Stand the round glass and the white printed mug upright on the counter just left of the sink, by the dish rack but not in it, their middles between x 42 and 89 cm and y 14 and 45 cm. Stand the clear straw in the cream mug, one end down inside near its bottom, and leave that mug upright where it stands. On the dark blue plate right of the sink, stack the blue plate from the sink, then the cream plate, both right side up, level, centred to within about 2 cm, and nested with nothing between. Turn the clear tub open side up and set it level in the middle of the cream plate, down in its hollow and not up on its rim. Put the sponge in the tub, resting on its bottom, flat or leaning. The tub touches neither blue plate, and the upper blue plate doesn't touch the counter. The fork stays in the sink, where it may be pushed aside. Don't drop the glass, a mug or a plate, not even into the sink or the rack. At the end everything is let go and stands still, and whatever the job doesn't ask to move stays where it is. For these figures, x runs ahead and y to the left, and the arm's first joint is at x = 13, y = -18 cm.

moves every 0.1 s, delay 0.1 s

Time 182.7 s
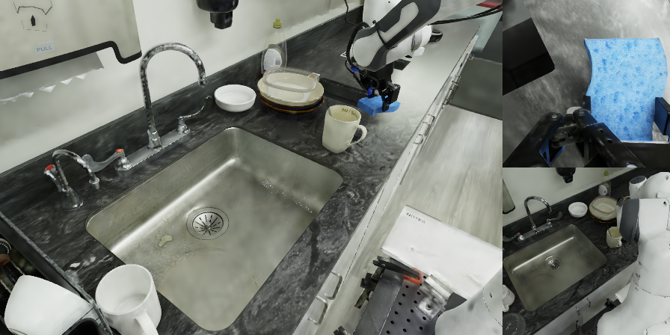C540 R611618478531594515545500411059e603503363

hold
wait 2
R492489499500496500490
R484478497500491500490
R474469496500487500490
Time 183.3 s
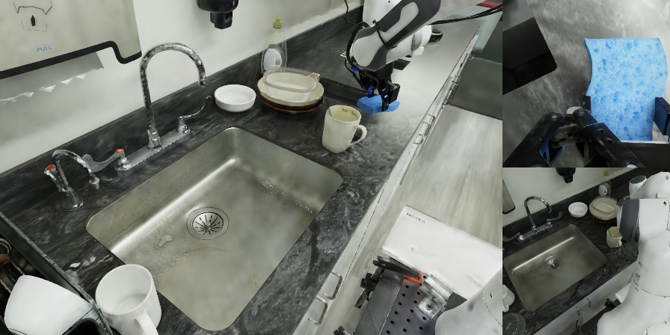C540 R610617479530594516548500412059e603502362

R467464495500486500490
R463467494499485500490
R462472493498484499490
R460480494497485498490
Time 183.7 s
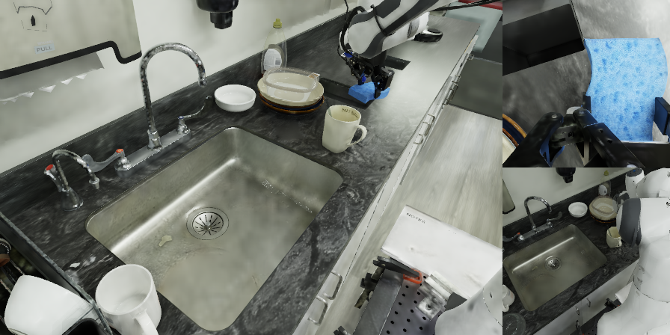C540 R599607481525594523562503421059e603499359

R459485496497485498490
R458491501497486498490
R458494506497486498490
R458497511497486498490
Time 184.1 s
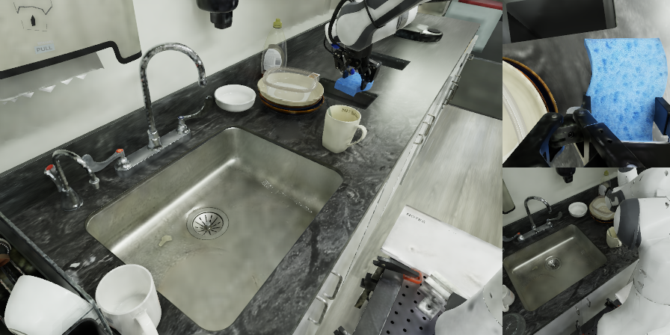C540 R585602481521594527574503433059e601499358

R457501515497487498490
R456505519497487498490
R456507521497487498490
R456509523497487498490
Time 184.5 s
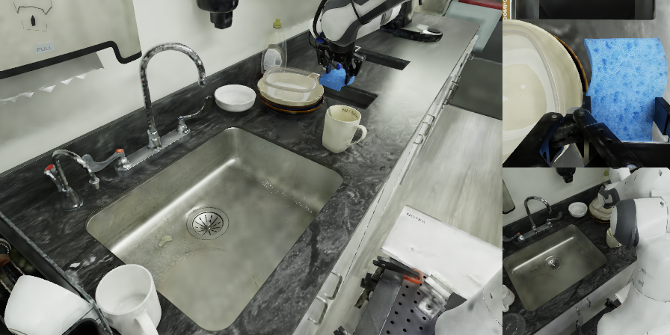C540 R572601485517594530583503445059e599501360

R456509524497487498490
R457510525497487498490
R457510527497487498490
R458511528497487498490
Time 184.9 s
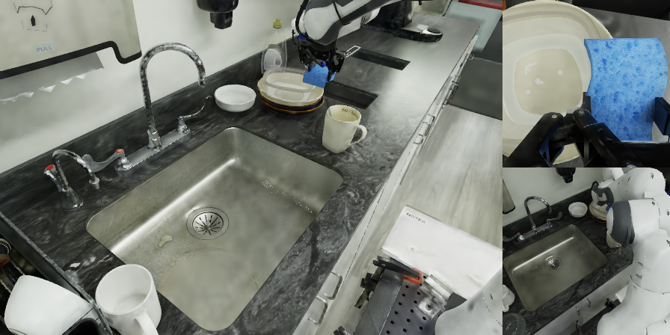C540 R560602492512594532591502458059e596507366

R458512530497487498490
R458513531498488498490
R458514531498488498490
R467520525498491498490
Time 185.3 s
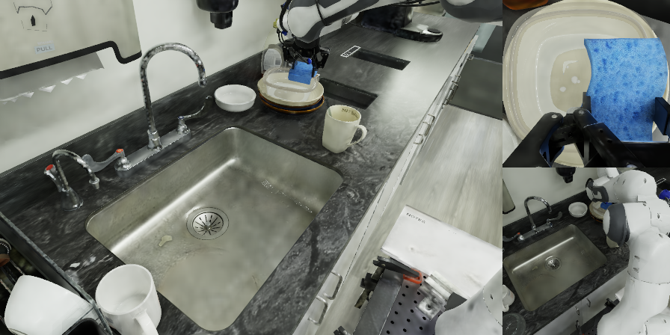C540 R548604499508594533596502471059e592515372

R475525519498493498490
R485532512498497498490
R492534507498499498490
R495528504
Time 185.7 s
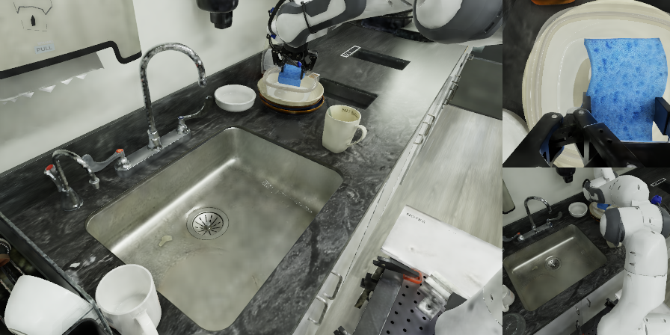C540 R543611503506594532597502476059e590523377

R496524503
R495520504
R495518504
R496517504
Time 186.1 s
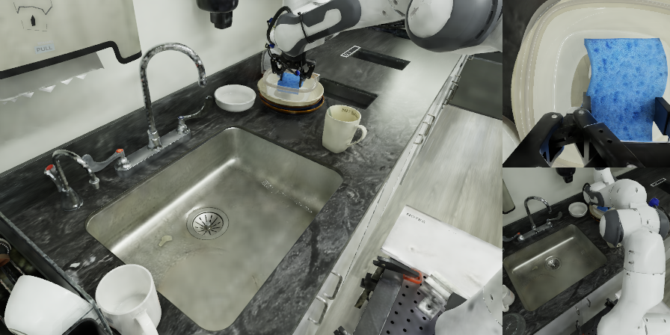C540 R543616503507595531597501476059e589526378

R496516504
R497513504
R497512504
R498512504
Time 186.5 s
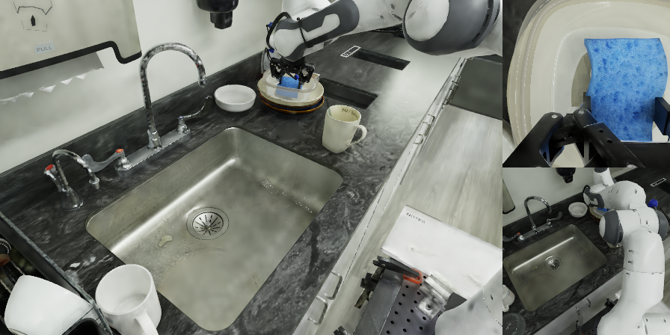C540 R543619503506595531597501477059e589528379

R498513504
R498513504
R498511504
R499509504
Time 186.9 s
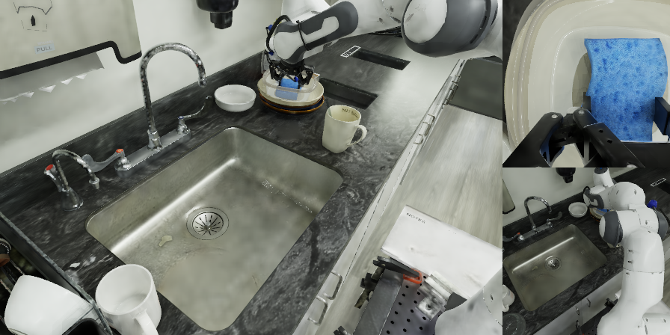C540 R542621503506595531597502477059e589528379

R499507504501501497521
R499506504501501497521
R499506504501501497521
R499506504501501497513
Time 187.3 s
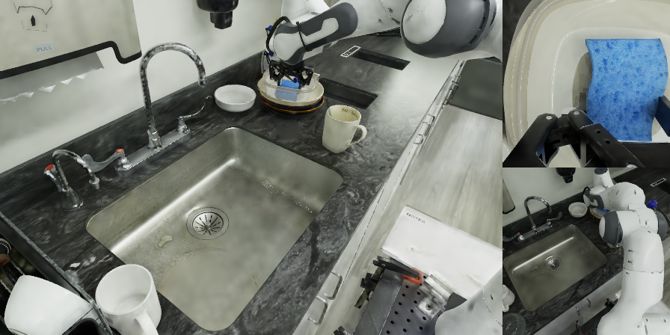C540 R542621503506595531597502477075e589529380

R500506503501501497505
R500505502
R501502501
hold
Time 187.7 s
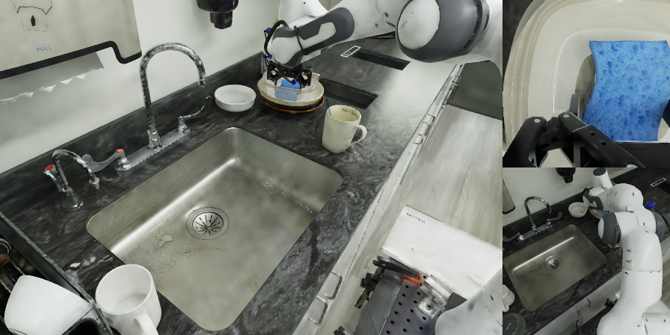C540 R542623504507594532597500477079e588531380

R502498499
R502498498
R502499498
R501500498
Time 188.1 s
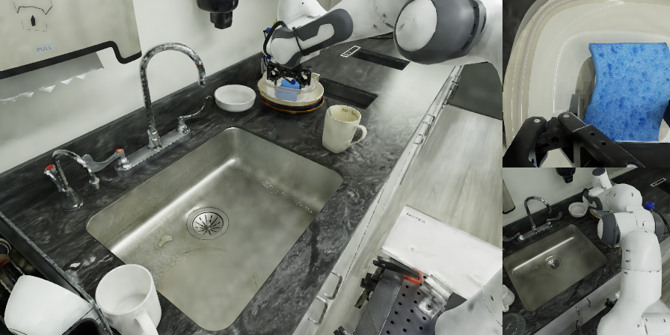C540 R542623505508594532597500476079e587531380

R501500498
R501500498
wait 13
R500488500
R500478500
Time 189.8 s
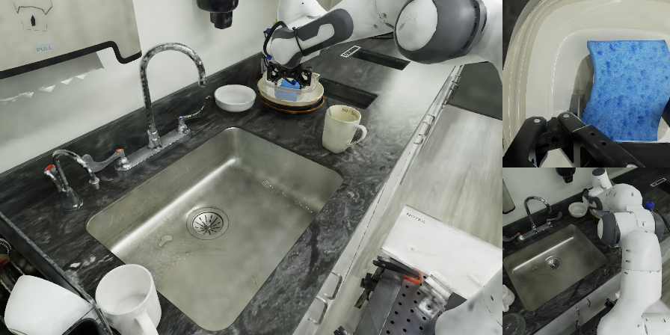C540 R542623504509594532597499476079e587530380

R500470500
R500466499
R500465495
R499465492
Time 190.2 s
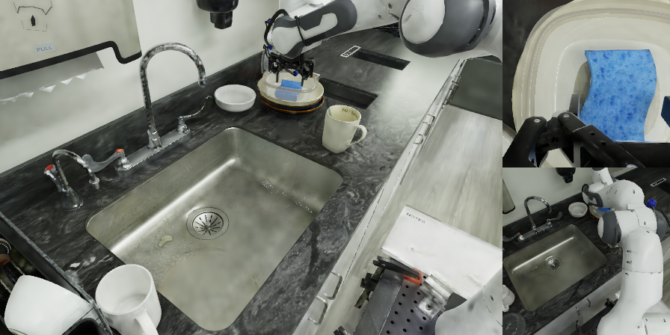C540 R543613505510594533597499475079e588527378

R501473481498498501508
R503481471498498501508
R506489464498498501505
R506493463498498502500
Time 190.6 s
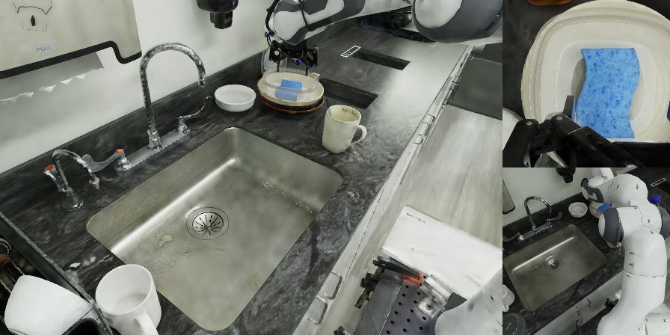C540 R544605500511594532597498475087e590519374

R505494468
R503497477500499503500
R501497482501499503500
R499498486501499503500
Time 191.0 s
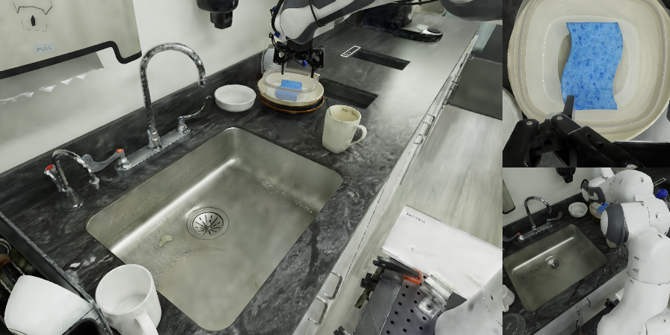C540 R547604491511595530597497476087e592512369

R498498488501499503500
R498498490501499503500
R497497492502500503500
R497497493502500503500
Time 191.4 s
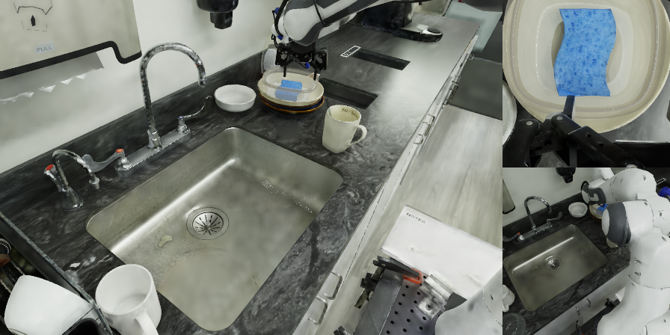C540 R548603487511595530597497476087e593508366

R497497493502499503500
R497497496502499503500
R496497499502499503500
R495498502502499503500
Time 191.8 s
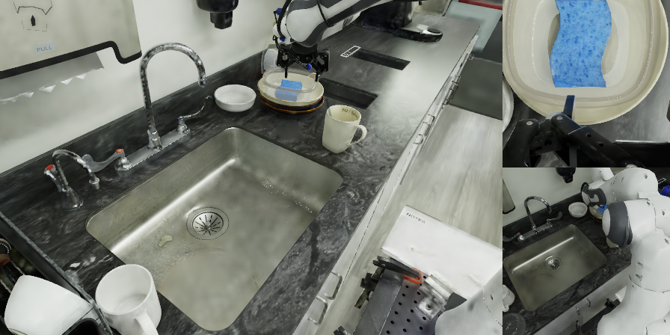C540 R548603484510595530597497476087e594506364

R494498504502499503500
R494499505502499503500
R495499505
R497500504
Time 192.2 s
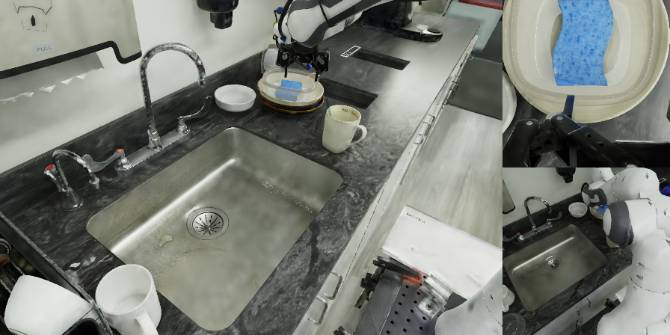C540 R547603485508595531597499476087e594505364

R498500503
R499501502
R499501501
hold
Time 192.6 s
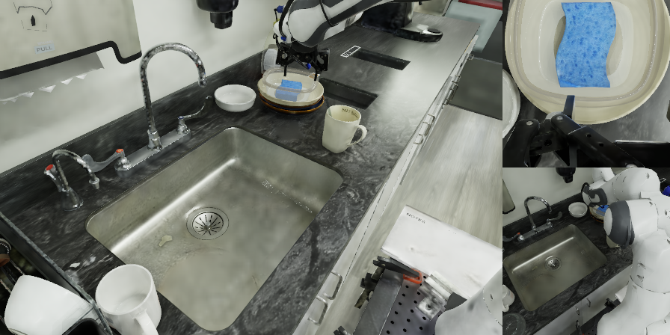C540 R547602485508595532597500476087e595505364

hold
hold
hold
hold
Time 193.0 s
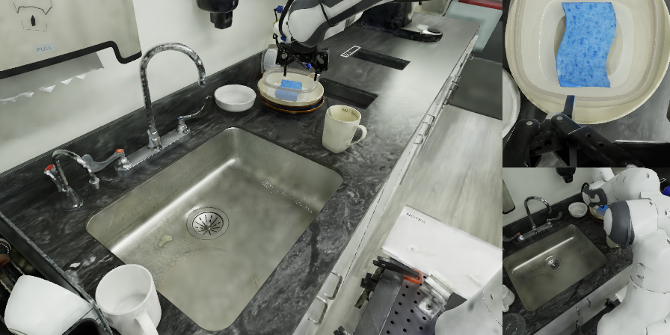C540 R547602485508594532597500477087e595505364

hold
hold
hold
hold
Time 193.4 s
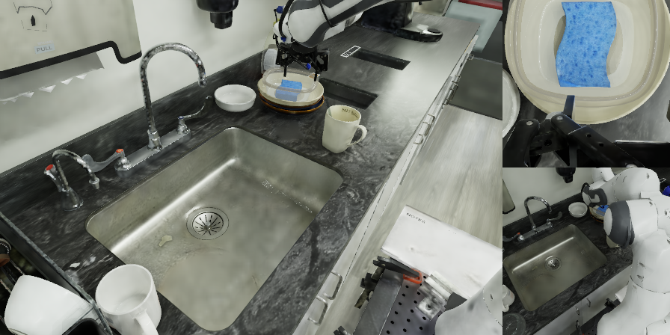C540 R547603485508595532597500477087e595505364

hold
hold
hold
hold
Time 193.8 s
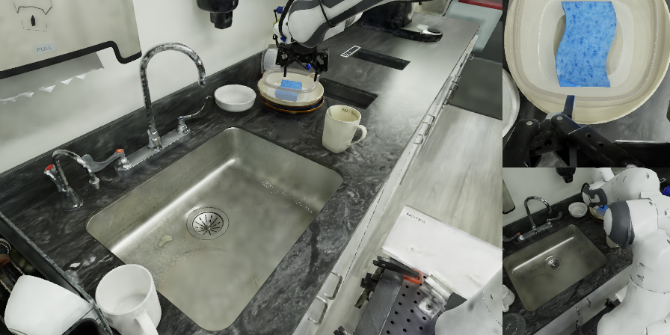C540 R547603485508595532597500477087e595505364

done
